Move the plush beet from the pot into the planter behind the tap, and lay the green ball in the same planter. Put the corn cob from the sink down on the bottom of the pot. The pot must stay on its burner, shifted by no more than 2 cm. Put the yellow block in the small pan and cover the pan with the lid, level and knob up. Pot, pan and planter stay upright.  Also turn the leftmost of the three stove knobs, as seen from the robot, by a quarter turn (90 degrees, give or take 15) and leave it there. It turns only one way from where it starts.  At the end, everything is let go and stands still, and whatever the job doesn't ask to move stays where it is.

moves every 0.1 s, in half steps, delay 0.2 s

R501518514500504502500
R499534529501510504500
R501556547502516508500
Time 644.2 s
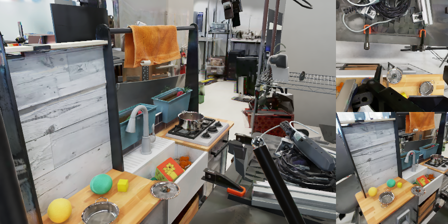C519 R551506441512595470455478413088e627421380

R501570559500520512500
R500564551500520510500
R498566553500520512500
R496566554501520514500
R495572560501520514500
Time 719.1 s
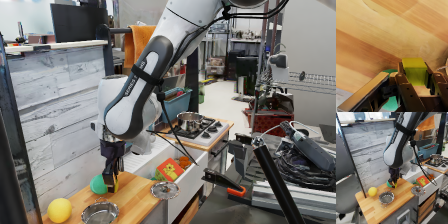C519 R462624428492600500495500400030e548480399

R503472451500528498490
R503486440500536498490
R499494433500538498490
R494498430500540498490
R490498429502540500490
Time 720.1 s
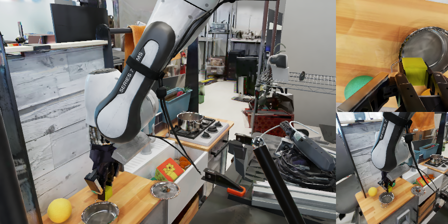C519 R461618406494600502459500409030e547474384

R490530469502522502490
R490544478502514502490
R487552484502510502490
R482548493502506502490
R475546499503504504490
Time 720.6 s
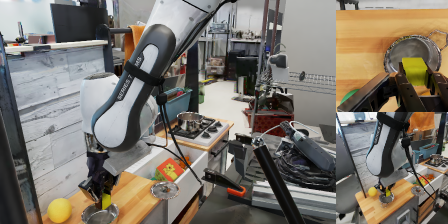C519 R463621400496600503448500414030e546475380

R471542499503504506490
R471542499501504506490
R473534499501504506490
R473534499501504506490
R473534499501504506490
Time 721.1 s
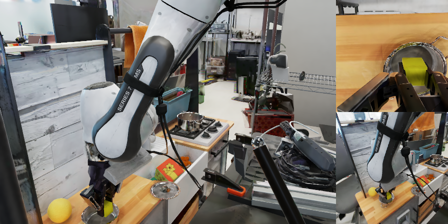C519 R463626400497600503448501415030e545478379

R471534499501504506490
R473534499501504506490
R473532499501504506490
R473528499501504506490
R473524499502504508490
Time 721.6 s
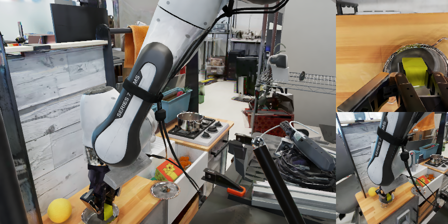C519 R463628400497600503448501415030e544481379

R473522499502504508490
R475520499501504506490
R477520498501504506490
R479518498
R485514497
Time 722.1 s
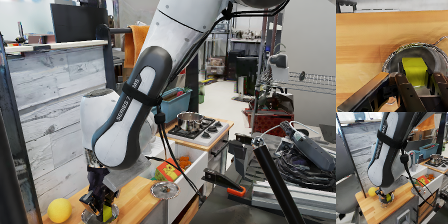C519 R461630401495600503447500415030e544483379

R491508498
R496502499
hold
R502494502
R504494501
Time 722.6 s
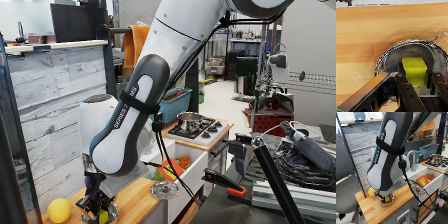C519 R459632400494600504446500416030e543486379

R504496501
R506496499
R506496499
R506496499
R506496499
R506496499
R506496499500500498514
R506496499500500498511
R506496499500500498511
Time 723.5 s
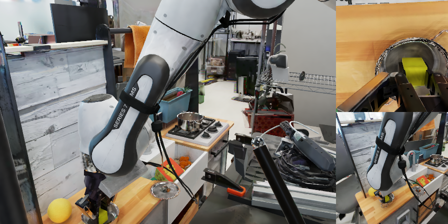C519 R459632400493600504446500416033e543485379

R504496499500500498505
R504496499
R504498499
hold
hold
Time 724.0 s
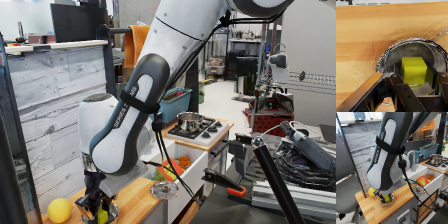C519 R459631400494600504446500416041e543485378

hold
hold
hold
hold
hold
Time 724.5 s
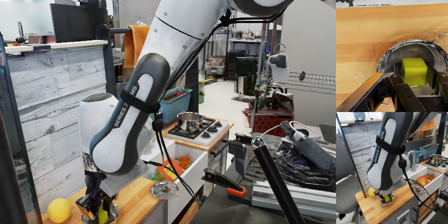C519 R460631400494600504446500416041e543485378

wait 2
R500478500
R500458498
R504426497
R509402496
R537388513
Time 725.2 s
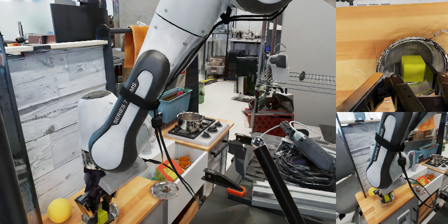C519 R459627400494600504446500416041e544481378

R561384529
R583414547497498496500
R595446557497496494500
R593472557495494495500
R589488560495494497500
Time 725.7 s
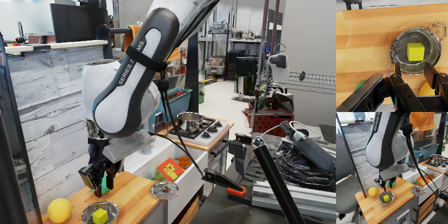C519 R468609407496600504444501417041e550466380

R581494560496494499500
R565496551496492503500
R559494550497492505500
R559494550497492505500
R542494539497494507500
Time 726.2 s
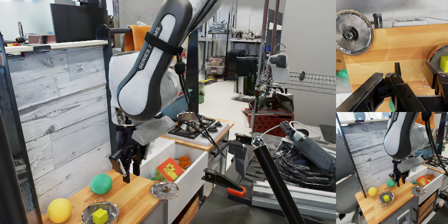C519 R482609418500600502444502417041e554459386

R543492541497494507500
R545492542497494507500
R546494546497494507500
R543494545499494506500
R527494533500494508500
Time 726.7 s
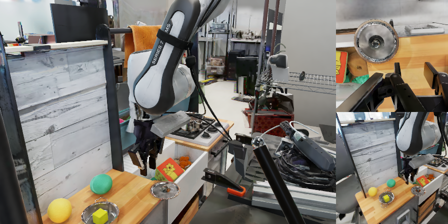C519 R493609427502600501444502417041e558456391

R519494525500494508500
R514494520500492508500
R512494520500492508500
R508494521500494508500
R506494519500494508500
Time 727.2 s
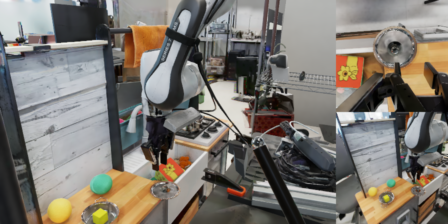C519 R501609432503600500444502417041e560454395

R501496518500494508500
R499496515500494508500
R499496515500494508500
R499496515500494508500
R496496513500494508500
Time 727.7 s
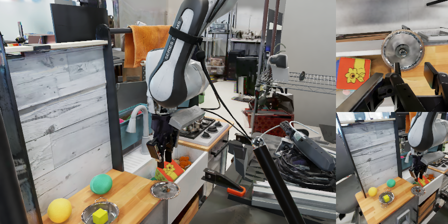C519 R504609435504600500444502417041e561453397

R492496510500494508500
R489496506502494510500
R487496505502494510500
R487496505502494508500
R487496505502494508500
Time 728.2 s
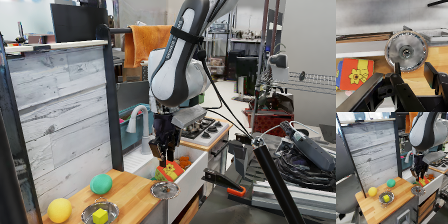C519 R505608436503600500444501417041e562453398

R489496504499496506500
R494498503
hold
hold
hold
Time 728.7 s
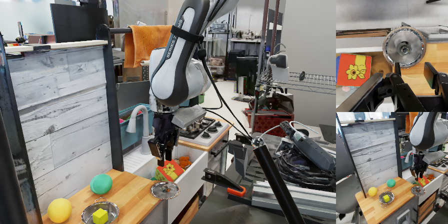C519 R503608437500600499446500416041e562452398

hold
hold
hold
hold
hold
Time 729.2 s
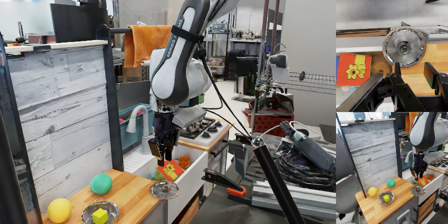C519 R503608436500600499446499416041e562453399

R500522500
R500544498
R499564496
R498578498
R496582503
R491580508
R486560511
R484554511
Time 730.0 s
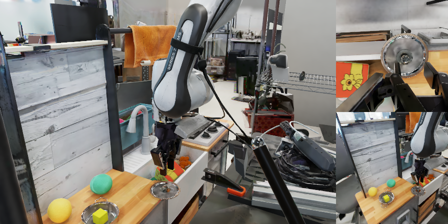C519 R506617434500600499446500416041e559458400

R482550510
R483542509
R485542509
R485540509
R487540509
